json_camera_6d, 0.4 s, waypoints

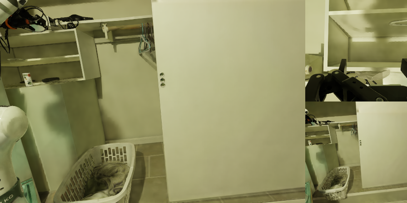R -710 -458 948, 11 17 98, -99 8 10, 87. Camera 859, -9 -97 -22
{"arm": {"position": [-0.710, -0.458, 0.948], "rotation": [0.062, 0.982, -0.179, -0.992, 0.080, 0.096], "gripper": 0.087}}

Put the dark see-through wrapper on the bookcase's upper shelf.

{"arm": {"position": [-0.713, -0.469, 0.955], "rotation": [0.056, 0.987, -0.150, -0.993, 0.071, 0.098], "gripper": 0.087}}
